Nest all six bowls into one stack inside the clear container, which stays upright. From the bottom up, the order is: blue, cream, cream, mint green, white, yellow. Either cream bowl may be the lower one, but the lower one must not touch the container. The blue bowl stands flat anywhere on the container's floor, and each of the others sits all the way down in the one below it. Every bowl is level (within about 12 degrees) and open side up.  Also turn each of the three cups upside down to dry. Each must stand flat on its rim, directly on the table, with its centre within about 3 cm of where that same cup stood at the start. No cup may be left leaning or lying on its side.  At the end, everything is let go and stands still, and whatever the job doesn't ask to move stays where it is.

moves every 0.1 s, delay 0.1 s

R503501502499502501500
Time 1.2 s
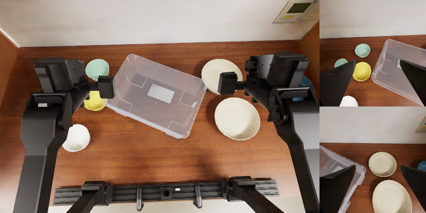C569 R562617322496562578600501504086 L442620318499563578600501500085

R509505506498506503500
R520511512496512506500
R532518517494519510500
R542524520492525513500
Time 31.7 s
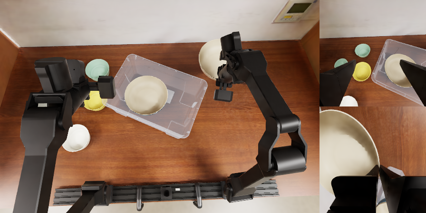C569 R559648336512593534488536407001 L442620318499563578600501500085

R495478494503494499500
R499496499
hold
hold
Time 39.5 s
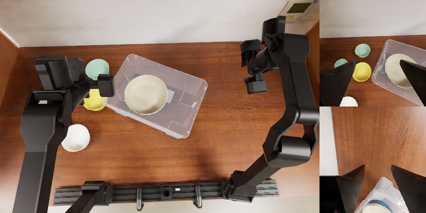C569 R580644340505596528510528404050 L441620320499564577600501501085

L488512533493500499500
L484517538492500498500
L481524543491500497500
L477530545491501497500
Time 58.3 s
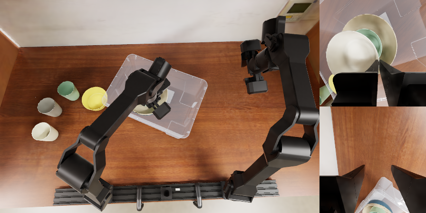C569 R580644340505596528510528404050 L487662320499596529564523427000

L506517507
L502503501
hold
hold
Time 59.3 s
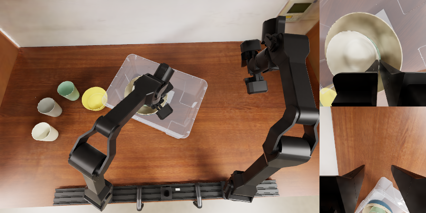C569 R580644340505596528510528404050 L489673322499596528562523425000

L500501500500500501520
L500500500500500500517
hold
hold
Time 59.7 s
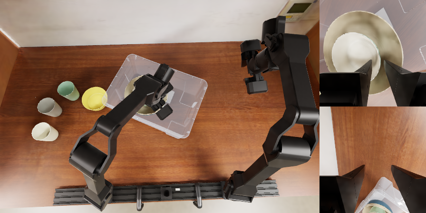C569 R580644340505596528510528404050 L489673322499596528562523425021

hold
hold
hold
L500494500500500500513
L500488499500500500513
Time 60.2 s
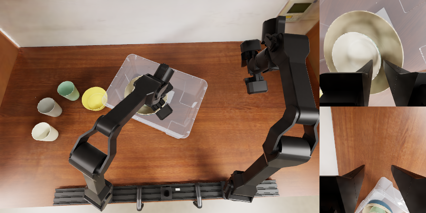C569 R580644340505596528510528404050 L489673322498596528562523425022

L500485500500500500507
L500485500
L499486499
L499484499
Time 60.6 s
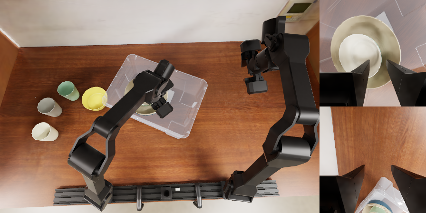C569 R580644340505596528510528404050 L489668322498596528562523425031

L499487500
L500493500
L500498500
hold
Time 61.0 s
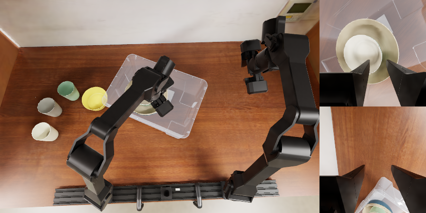C569 R580644340505596528510528404050 L489664322499596528562523425031

hold
L496499502500497499500
L484496505501489497500
L467491510502479493500
L451489512503469490500
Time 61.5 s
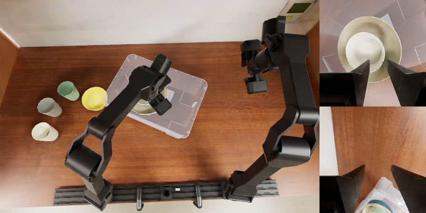C569 R580644340505596528510528404050 L485662323499596528569521431031

L440487511504463488500
L434485507505459487500
L432485503506457486500
L433486498506458486500
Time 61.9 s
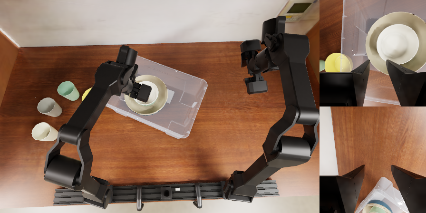C569 R580644340505596528510528404050 L462657327497594533597511477031

L438488494506461487500
L448489492506467489500
L461493492504474492500
L477495495503484495500
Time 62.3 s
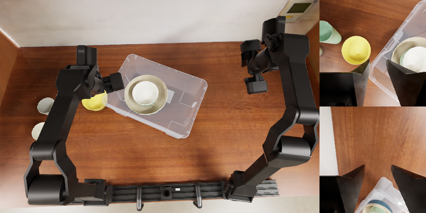C569 R580644340505596528510528404050 L440652324493592539596495529031

L491499497501494498500
hold
hold
hold
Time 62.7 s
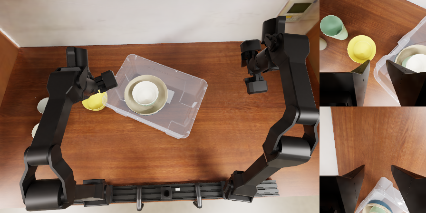C569 R580644340505596528510528404050 L436652323492591540592492538031

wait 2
L495506500499496498500
L482522498497486492500
L466541492494473486500
L457554486492464481500
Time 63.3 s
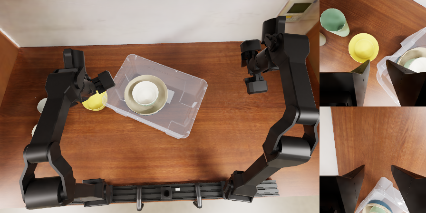C569 R580644340505596528510528404050 L432657322493593536586487549031

L457555481492462480500
L465547480494467483500
L478530485496478489500
L492512493498491495500
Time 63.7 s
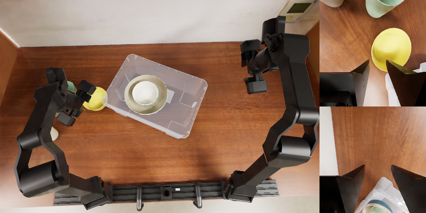C569 R580644340505596528510528404050 L417676315501597525548478585031

L499502498
hold
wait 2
L500506502
L500512504
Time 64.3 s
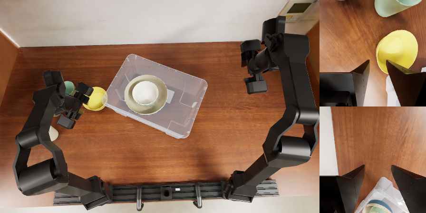C569 R580644340505596528510528404050 L416678314502597524544477587031

L500515504
L500514504
L500513503
L499511503
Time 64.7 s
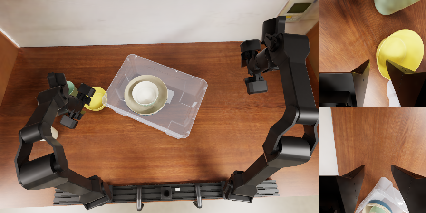C569 R580644340505596528510528404050 L416683316502597524544477587031

L500507502500500500469
L500503500500500500469
L500501500500500500483
hold
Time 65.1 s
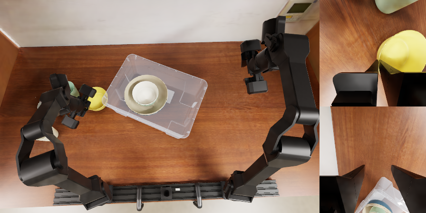C569 R580644340505596528510528404050 L416685316502597524545477587000

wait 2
L499494500
L500488499
L500485499
L500484500
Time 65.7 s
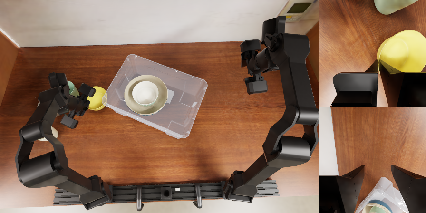C569 R580644340505596528510528404050 L417683316502597524544477587000

L500485500
L500484500
L500486500
L500492500
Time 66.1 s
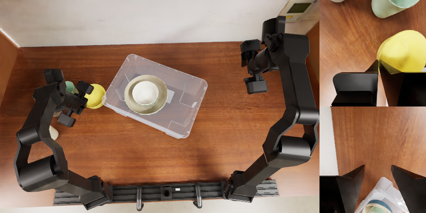C569 R580644340505596528510528404050 L416677316502597524544477587000

L500498500
hold
hold
L503490504501498500500
L509465514504494501500
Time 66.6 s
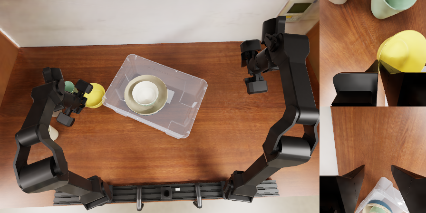C569 R580644340505596528510528404050 L416675316502597524544477587000

L517438522507490502500
L523422521509487502500
L525425514509488500500
L518448505507492500500
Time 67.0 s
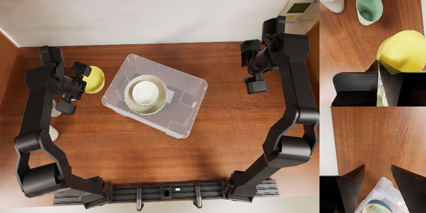C569 R580644340505596528510528404050 L424652325496594533533470590000

L507478501503496500500
L501496500
hold
hold
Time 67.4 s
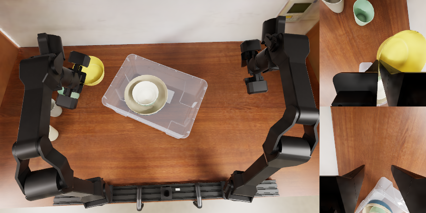C569 R580644340505596528510528404050 L427642326494593537528466590000

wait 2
L512502501500504499500
L545508501499514497500
L580514498498525495500
L599517490497531494500
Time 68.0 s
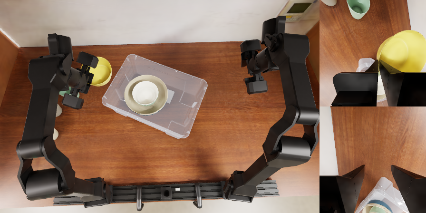C569 R580644340505596528510528404050 L438644326501593536537466586000

L591516481497529494500
L561511482498520496500
L525504492499508498500
L504500499
